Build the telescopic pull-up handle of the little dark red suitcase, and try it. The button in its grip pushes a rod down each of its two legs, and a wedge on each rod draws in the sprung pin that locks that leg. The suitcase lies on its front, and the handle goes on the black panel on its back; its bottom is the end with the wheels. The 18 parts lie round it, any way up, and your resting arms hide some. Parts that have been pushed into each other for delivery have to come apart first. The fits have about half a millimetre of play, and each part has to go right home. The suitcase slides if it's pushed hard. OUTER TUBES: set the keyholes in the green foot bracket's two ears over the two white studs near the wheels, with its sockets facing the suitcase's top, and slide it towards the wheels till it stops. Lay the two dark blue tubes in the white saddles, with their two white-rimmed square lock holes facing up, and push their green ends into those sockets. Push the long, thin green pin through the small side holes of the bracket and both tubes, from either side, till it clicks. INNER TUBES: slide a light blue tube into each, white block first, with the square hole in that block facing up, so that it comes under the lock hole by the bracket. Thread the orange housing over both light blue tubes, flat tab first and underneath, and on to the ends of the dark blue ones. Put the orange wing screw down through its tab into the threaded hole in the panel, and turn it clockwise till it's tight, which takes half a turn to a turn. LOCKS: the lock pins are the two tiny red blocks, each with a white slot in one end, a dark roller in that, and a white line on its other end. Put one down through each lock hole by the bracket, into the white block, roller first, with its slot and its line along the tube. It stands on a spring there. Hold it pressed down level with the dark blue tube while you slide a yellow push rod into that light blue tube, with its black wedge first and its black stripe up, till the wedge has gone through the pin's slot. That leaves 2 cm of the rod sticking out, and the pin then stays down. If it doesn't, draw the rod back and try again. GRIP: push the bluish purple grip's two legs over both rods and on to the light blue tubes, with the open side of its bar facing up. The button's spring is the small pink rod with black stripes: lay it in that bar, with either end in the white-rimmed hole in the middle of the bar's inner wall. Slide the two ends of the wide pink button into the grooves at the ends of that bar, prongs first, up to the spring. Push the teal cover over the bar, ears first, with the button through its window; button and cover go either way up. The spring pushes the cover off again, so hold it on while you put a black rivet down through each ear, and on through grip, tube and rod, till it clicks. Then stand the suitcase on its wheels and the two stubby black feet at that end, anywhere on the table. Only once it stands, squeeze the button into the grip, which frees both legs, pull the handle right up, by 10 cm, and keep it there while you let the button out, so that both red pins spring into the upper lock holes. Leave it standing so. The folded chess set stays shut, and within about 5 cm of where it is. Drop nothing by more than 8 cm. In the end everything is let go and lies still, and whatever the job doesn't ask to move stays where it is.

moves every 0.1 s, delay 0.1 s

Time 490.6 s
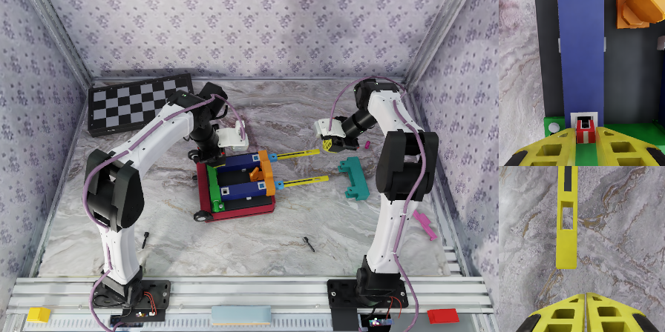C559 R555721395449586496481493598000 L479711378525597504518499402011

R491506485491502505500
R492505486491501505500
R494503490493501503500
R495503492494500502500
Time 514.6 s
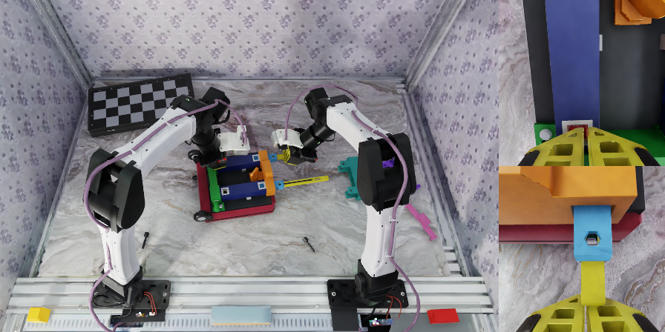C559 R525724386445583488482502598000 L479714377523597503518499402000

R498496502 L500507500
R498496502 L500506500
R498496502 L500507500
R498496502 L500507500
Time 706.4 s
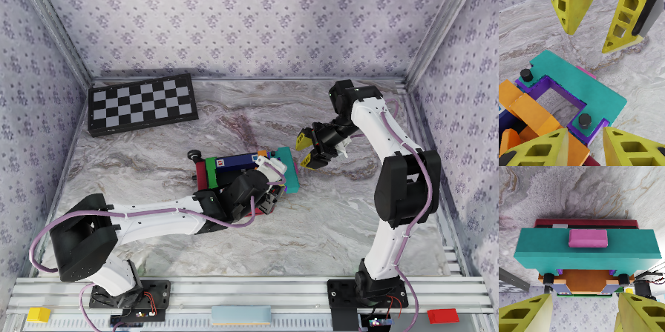C559 R534705377441580490517501402045 L517703360555552566577500436021

R508505499500500494500
R505504500500500496500
R503503501
hold
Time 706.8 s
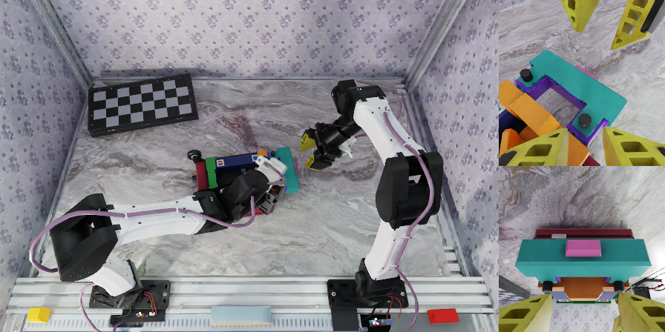C559 R536705376445583490517500402045 L517703360555552566577500436021

hold
hold
hold
R507498501505495498500
R514497502511490494500
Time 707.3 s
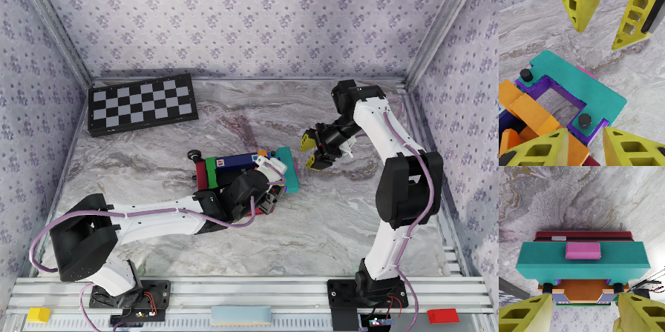C559 R537706376445583490518500402045 L517703360555552566577500436021

R526493500519482489500 L501495500496492499509
R535489498524476486500 L502489501492484497509
R541486494527471483500 L503481503487472494505
R544487490527468480500 L502481505484463493500
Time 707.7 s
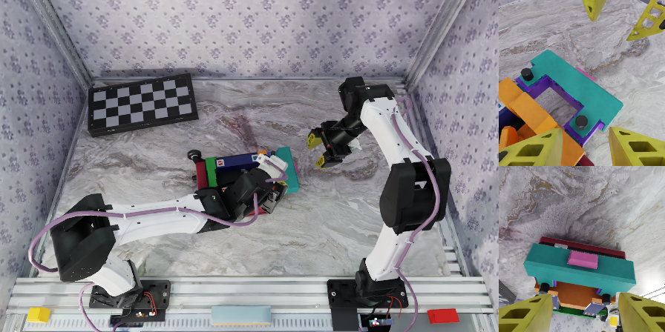C559 R544703377454589498534516407045 L518700359552553567581494442029

R544490485525465478500 L495491508482458496500
R544491483523464476500 L487502508482457500500
R544489483522463475500 L479513510482459506500
R544487482522462475500 L474520511481462511500
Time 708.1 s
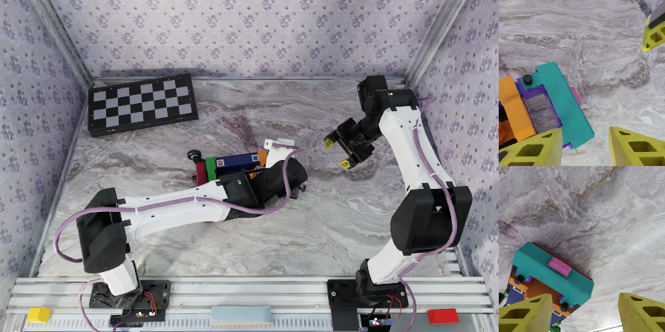C559 R556696373470595512564530429045 L524690361535560572594476475029

R544484481522462474500 L469530511479469517500
R543482480522462473500 L464538509477474521500
R539480481521464474500 L456545508475481524500
R536479483519466475500 L455548504474487524500
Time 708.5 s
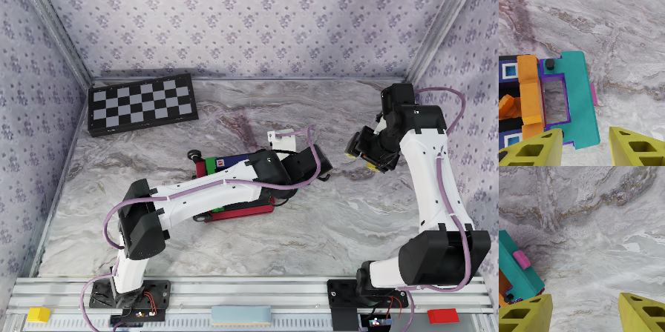C559 R571687364487595529592523467045 L521695367508577564598483509029

R531481486516471477500 L462544501480493519500
R526484489514474479500 L472538500486496514500
R520489493511480484500 L481527498491499510500
R516492496508484487500 L486522497494500509500
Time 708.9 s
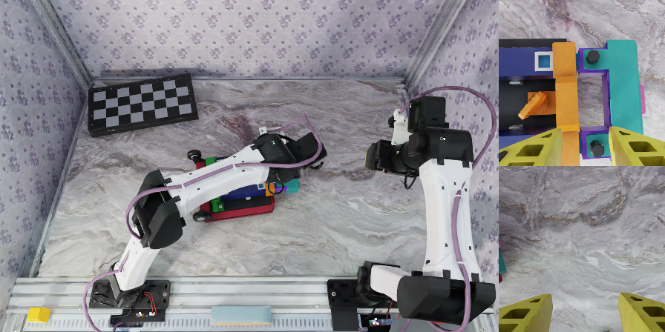C559 R579680358495591542599510491045 L515702369498585553598492517029

R510497501505489491500 L487521497495500510500
R504501505503492495500 L487521497496500510500
R502504507502495497500 L487520498496500510500
R502504507502498498500 L487519498496500510500
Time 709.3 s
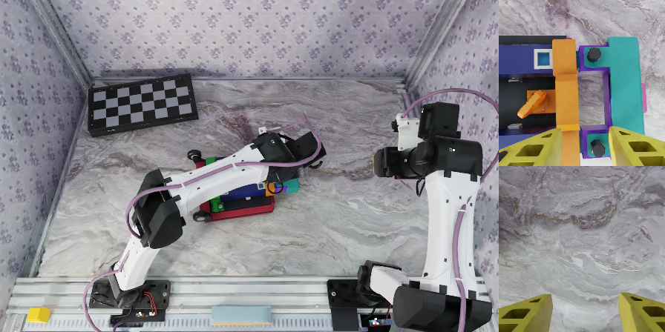C559 R581678356498589545600501502045 L515703368497586551598493517029

R502503508 L487518498497499509500
R502502508 L489512499498500507500
R502500509 L493504500500500504500
R502499508503500499500 L497498501
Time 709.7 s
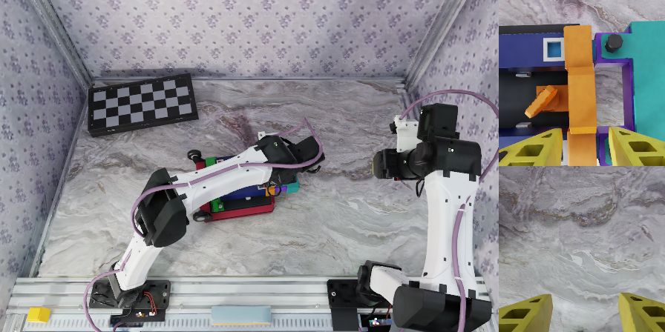C559 R581679355498590545600501503045 L512708367491587548598500518029

R501498507 L499497502
R501499505 L500497502
R501500503 L500497502
L500498501
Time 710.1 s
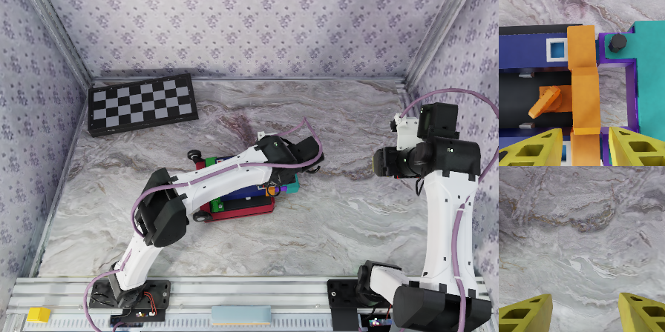C559 R582679357498588547600500503045 L512708368490587548598501518029

L500498501
hold
hold
hold
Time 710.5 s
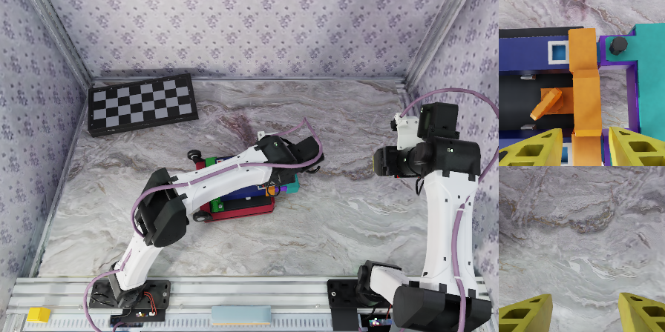C559 R582679357498588547600500503045 L511708368490587549598502518029

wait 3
L502504503
L502509507
L502513509
L502515511
L503516511
L503516511
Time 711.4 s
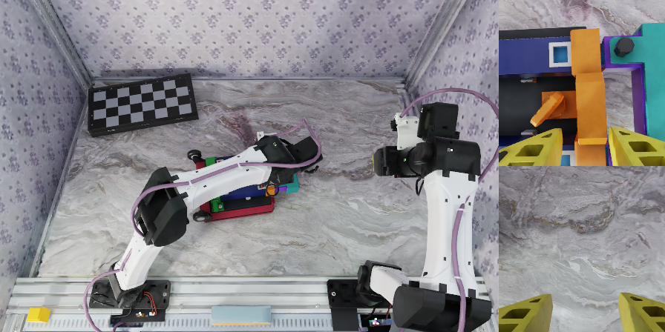C559 R582679357498588547600500503045 L511710369489587548598503517029

L503513508
L503511506
L504508504
L504507504
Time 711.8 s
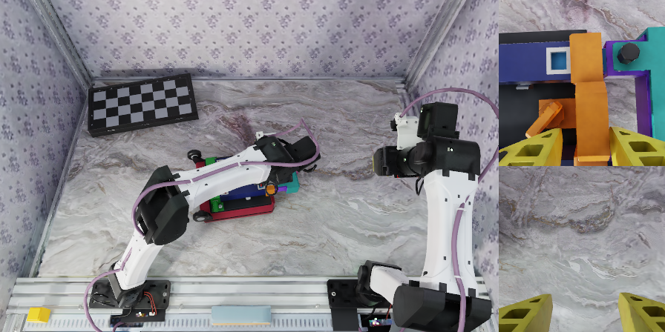C559 R582679358498588547600500503045 L510712370489587549598502517029

L504507504
L504507503
L504506503
L503503501
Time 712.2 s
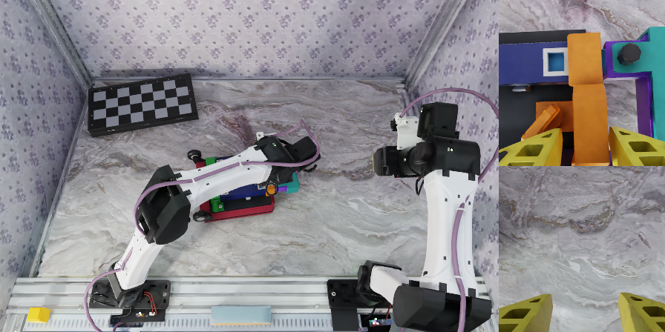C559 R582679358498588547600500503045 L511714371489587548598503518029

L502501501
hold
hold
hold
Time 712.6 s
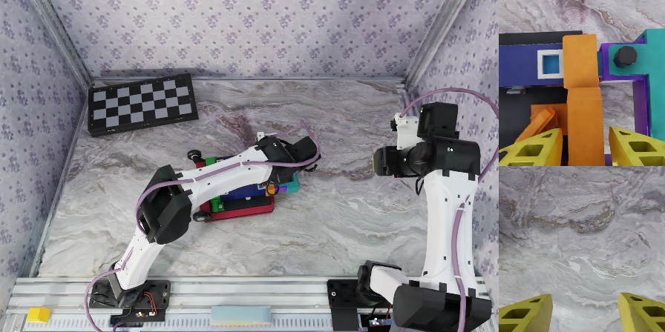C559 R582679358498588547600500503045 L511714372490587549598502518029

L500500499499499500479
L500500498499499500479
L500500499499499500489
L500500499499499499490
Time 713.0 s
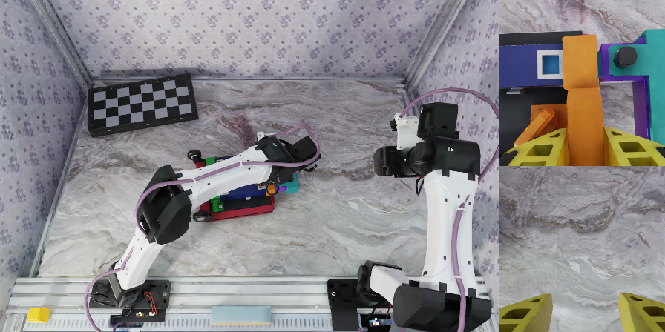C559 R582679357498588547600500503045 L511714372490587549598502518020

L501500499499500499490
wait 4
L499486499500500496490
L497472499501500493490
L497459499502500487490
L496447500504500482490
L496437501506501476490
L496427503508499470490
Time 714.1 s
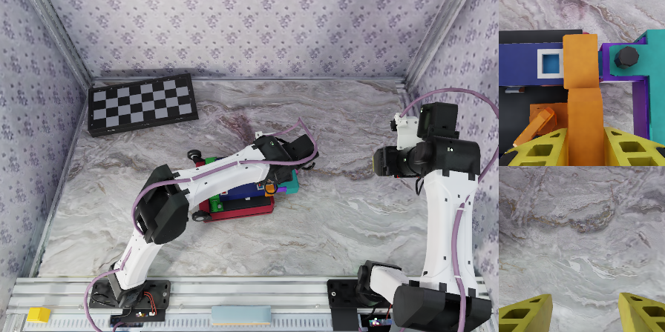C559 R582679357498588547600500503045 L511713371493588547599498517020

L496420505509498465490
L499417506511498462490
L502417505513499461490
L506415505514500459490
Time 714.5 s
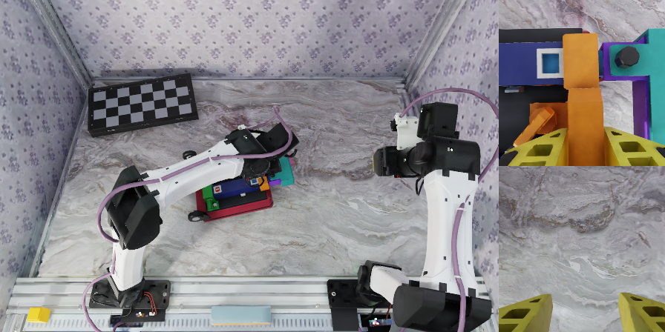C559 R582679357498588547600500503045 L505705372508588547596481520020

L508415506515500457490
L509413507516500455490
L511413508517501452490
L513414509517501450490
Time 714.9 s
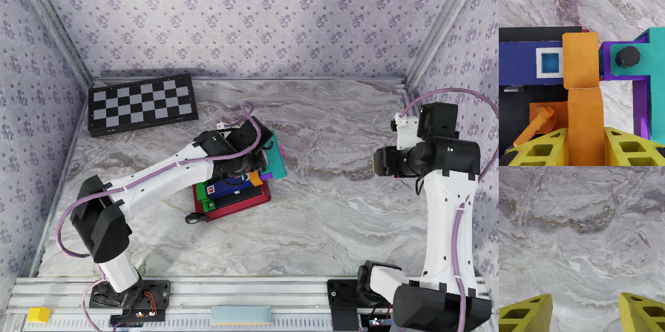C559 R582679357498588547600500503045 L498698371524583550590461521020

L516417511517501449490
L518420512517501448490
L521424513518501448490
L521426514518501447490
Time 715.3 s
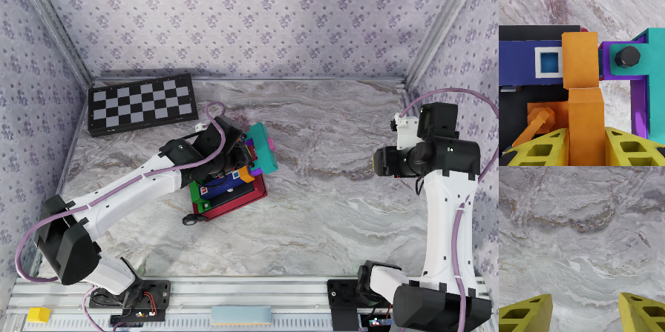C559 R582679357498588547600500503045 L493693370538575554581445520021

L519428515517501447490
L517430515517501448490
L516433514517502450487
L514436511517503453486
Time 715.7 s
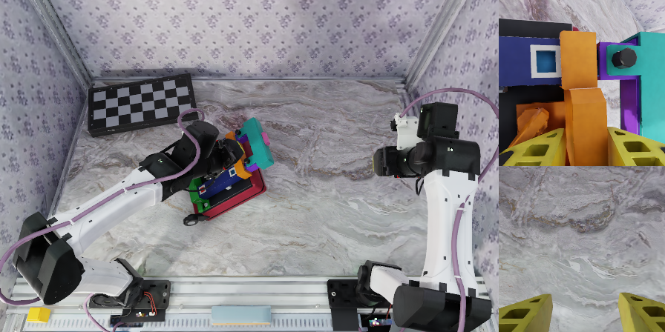C559 R582679357498588547600500503045 L491691372553561559564426520024

L511440509517504455484
L507442508517503458483
L505446507516503459483
L508452505515506460483
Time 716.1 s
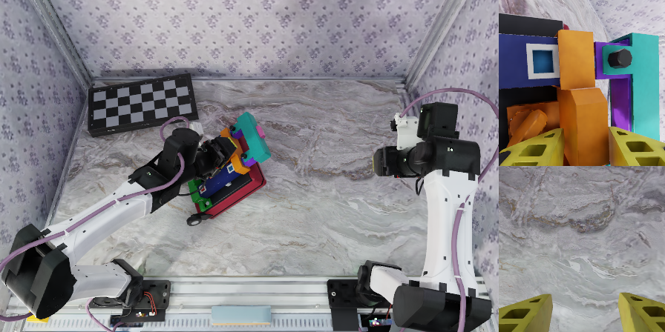C559 R582679357498588547600500503045 L487688374561543566544412516026

L510459501514508462490
L510463497513510463490
L512469492511511466490
L512474489509512469490
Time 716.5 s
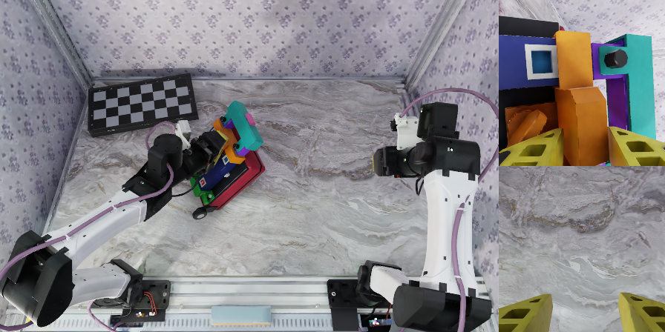C559 R582679357498588547600500503045 L483684377565525572528404509027

L513480487506512473490
L513486485504513477490
L513491483503512481490
L512497482502512483490
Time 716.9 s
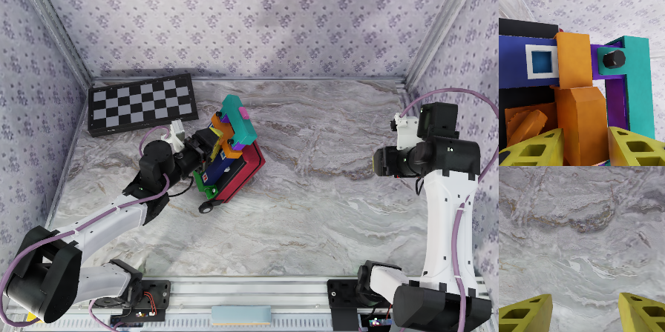C559 R582679357498588547600500503045 L482682379568510573514401501027

L513503482501511486490
L514509482500511489490
L515514482499511491490
L515520482498511494490
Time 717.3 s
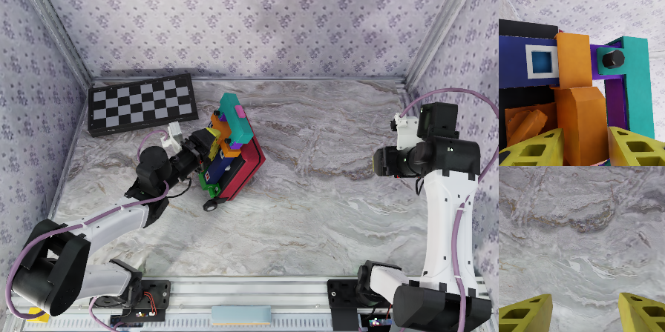C559 R582679357498588547600500503045 L481681379569501572504400497027

L513521481497510495490
L511521480496510496490
L510523480496510497490
L510524480495511498490
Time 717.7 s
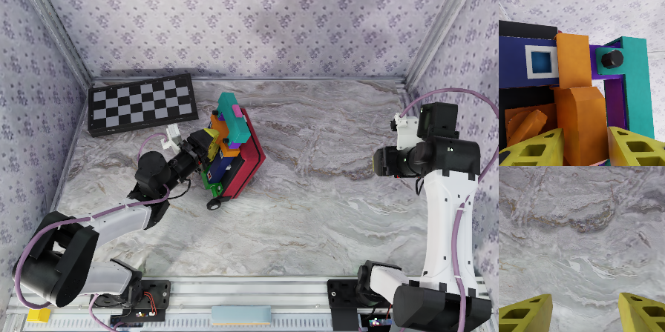C559 R582679357498588547600500503045 L480681379569494572498400494027

L511524481495511499490
L511525481495511499490
L512525481494510500490
L514525481494510502490
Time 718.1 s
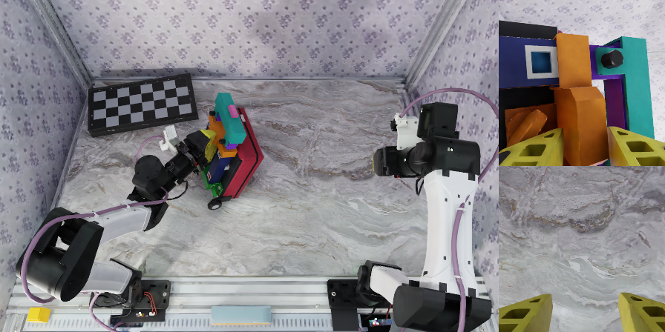C559 R582679357498588547600500503045 L478681379569489571493401492027

L515525482493510503490
L515526482493510504490
L515527482492510504490
L515528483492510504490
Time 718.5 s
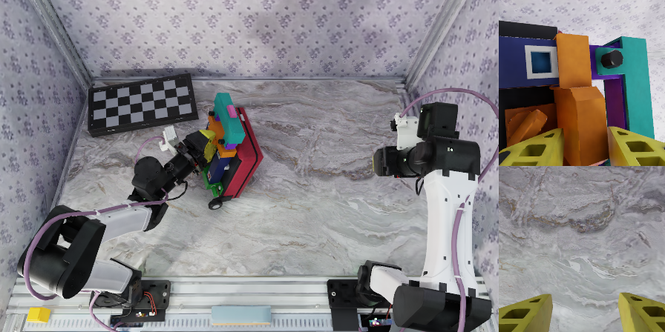C559 R582679357498588547600500503045 L478681379569488571492401492027

L515528482492510504490
L516528482492510504490
L515528482492510504490
L515527483492510504490
L516528482492510504490
L516527482492510504490
L515527483492510504490
L500500500500500500490
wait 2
L503501498
L497502497499500501490
L491503495
L485504493498500502490
L481505491497499503490
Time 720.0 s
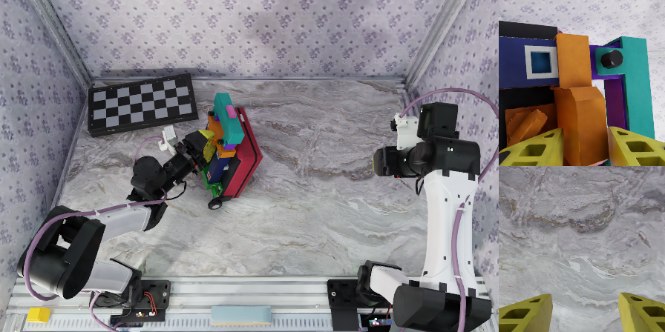C559 R582679357498588547600500503045 L477681378570489570492401492027

L478507490496498504490
L478508491497498504490
L479509491497498504490
L479509491497498504490
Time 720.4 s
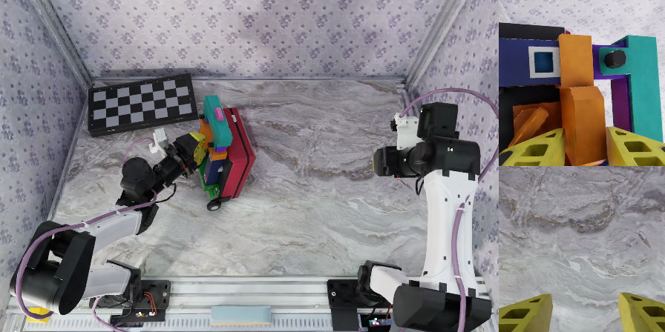C559 R582679357498588547600500503045 L471682376570492571494400495024

L480510491497498504490
L481511492497498504490
L483510493498498504490
L485510494498498504490
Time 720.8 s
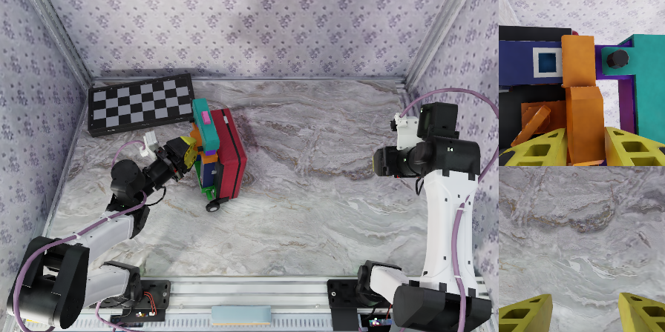C559 R582679357498588547600500503045 L465683374570496571496400498022

L486510494498497504490
L487510494498497503490
L488511494498497503490
L488511494498498503490
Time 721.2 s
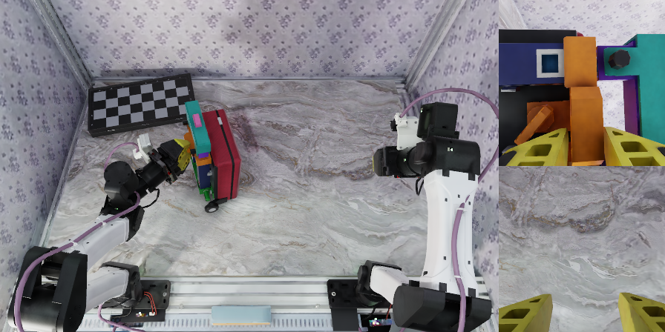C559 R582679357498588547600500503045 L462684374569497572497400499021

L492509495499498503490
L495508496499499503490
L498507496
L498507496
